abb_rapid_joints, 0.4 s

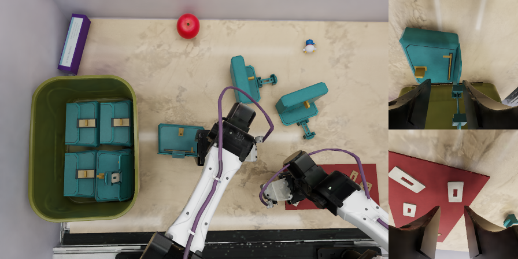R joints 37 101 62 -52 1 -70, 247 -163 43, -1 -2 -100, 96 29 -1, 37. L joints -30 118 101 -75 -4 60, 340 155 106, -1 8 -100, -100 0 1, 40. Camera 307 199 870, 12 -4 -99, -1 -100 4
T_ROB_R: MoveAbsJ [37.0,100.5,62.1,-51.9,0.9,-69.8], vmax, fine, tool0;
T_ROB_R: g_MoveTo 36.6;
T_ROB_L: MoveAbsJ [-30.4,118.4,100.7,-74.6,-3.8,59.8], vmax, fine, tool0;
T_ROB_L: g_MoveTo 40.1;

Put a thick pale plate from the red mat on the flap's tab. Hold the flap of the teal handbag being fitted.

T_ROB_R: MoveAbsJ [36.5,102.3,61.6,-49.6,0.7,-70.4], vmax, fine, tool0;
T_ROB_R: g_MoveTo 36.0;
T_ROB_L: MoveAbsJ [-31.6,115.2,91.5,-68.7,-4.0,61.4], vmax, fine, tool0;
T_ROB_L: g_MoveTo 29.9;
